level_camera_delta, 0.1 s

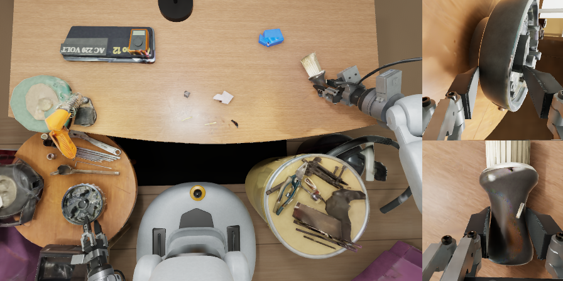R 410 690 242, -28 81 52, 88 -1 48, 37. L -400 812 -240, -43 49 75, -24 -87 43, 47. Camera 871, 5 100 7, 100 -5 0

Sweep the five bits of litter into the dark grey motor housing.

R499496499500500500463 L500498501500500500456
